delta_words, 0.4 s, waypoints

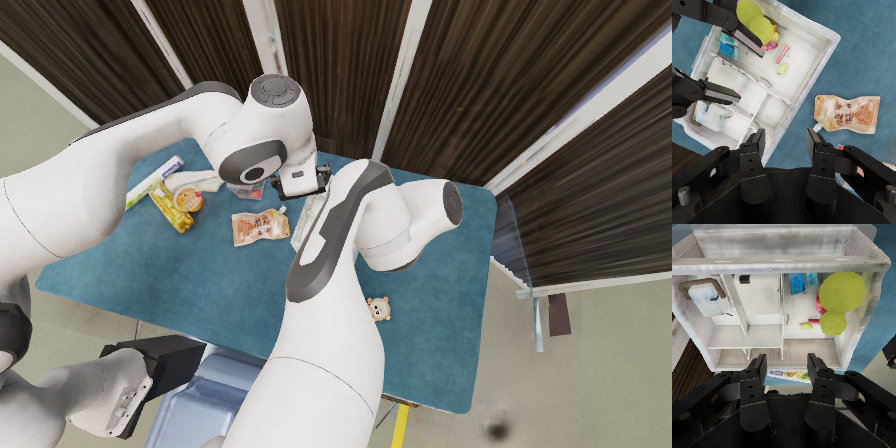R -12 676 226, -59 79 20, -31 1 -95, 44. L -77 667 287, 3 100 -4, -98 2 -21, 44. Camera 956, 0 96 29, 100 0 0

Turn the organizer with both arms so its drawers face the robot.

R right 43 down 12 away 79 tipleft 2 open 1 L left 9 near 51 tipnear 2 ccw 26 tipright 1 close 1
